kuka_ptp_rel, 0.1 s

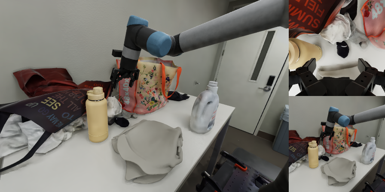R joints -171 -76 92 -125 -91 3, 625 231 256, 32 4 -95, 11 -99 0, 85. Camera 116 493 400, 74 -59 -31, -60 -80 7

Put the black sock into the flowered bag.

PTP_REL {A1 -0.48, A2 0.91, A3 3.34, A4 -5.45, A5 0.02, A6 -0.47}
GRIP(85.0)
